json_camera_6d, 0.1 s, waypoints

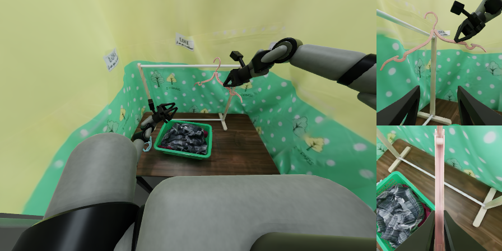R 194 -212 544, -47 8 88, 83 -30 47, 10. L -77 -106 592, 85 -53 -4, 38 66 -65, 44. Base. Camera 661, 0 -69 -72
{"right": {"position": [0.194, -0.212, 0.544], "rotation": [-0.301, -0.951, -0.069, 0.830, -0.297, 0.472], "gripper": 0.010}, "left": {"position": [-0.077, -0.106, 0.592], "rotation": [-0.372, -0.532, -0.761, 0.381, 0.660, -0.647], "gripper": 0.044}, "base": [0.000, 0.000, 0.000]}

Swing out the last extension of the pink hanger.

{"right": {"position": [0.186, -0.219, 0.559], "rotation": [-0.316, -0.945, -0.079, 0.823, -0.315, 0.472], "gripper": 0.000}, "left": {"position": [-0.077, -0.106, 0.592], "rotation": [-0.367, -0.530, -0.764, 0.374, 0.668, -0.643], "gripper": 0.045}, "base": [0.000, 0.000, 0.000]}
